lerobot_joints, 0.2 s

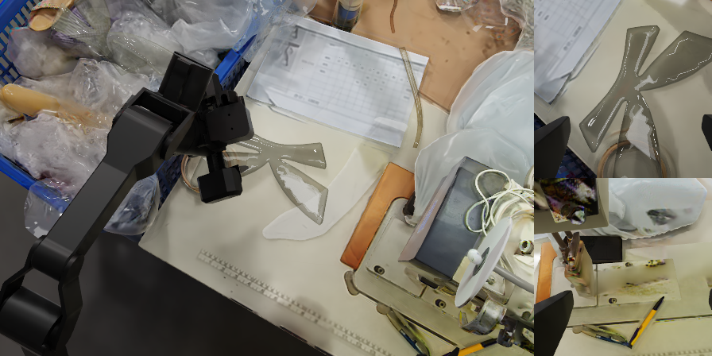R joints 0 69 74 -45 1 0, 347 -236 284, 77 -2 -64, -1 -100 2, 86. L joints 6 110 95 -50 21 47, 464 219 151, 45 -31 -84, -70 -71 -10, 82. Camera 216 -2 1129, 22 15 -96, 55 -84 0
{"right_j1.pos": -0.3, "right_j2.pos": 68.6, "right_j3.pos": 74.1, "right_j4.pos": -45.0, "right_j5.pos": 1.0, "right_j6.pos": -0.5, "right_grip.pos": 100, "left_j1.pos": 6.2, "left_j2.pos": 109.6, "left_j3.pos": 95.4, "left_j4.pos": -49.9, "left_j5.pos": 20.8, "left_j6.pos": 47.4, "left_grip.pos": 95}

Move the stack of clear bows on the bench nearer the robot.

{"right_j1.pos": -0.3, "right_j2.pos": 68.6, "right_j3.pos": 74.1, "right_j4.pos": -45.0, "right_j5.pos": 1.0, "right_j6.pos": -0.5, "right_grip.pos": 100, "left_j1.pos": 5.1, "left_j2.pos": 126.2, "left_j3.pos": 113.2, "left_j4.pos": -61.3, "left_j5.pos": 20.6, "left_j6.pos": 63.0, "left_grip.pos": 88}
